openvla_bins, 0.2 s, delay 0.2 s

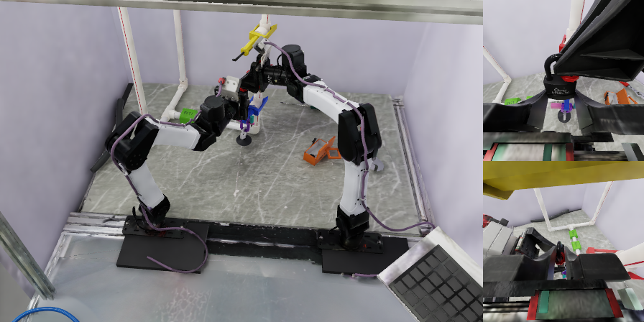R -1 -255 1380, -92 -18 36, 39 -65 66, 20. L -6 -205 1432, 41 -70 59, 91 29 -29, 53. Camera 1165, -1 -68 -74

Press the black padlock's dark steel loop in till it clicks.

127 128 128 128 128 128 55 128 128 128 128 128 128 32
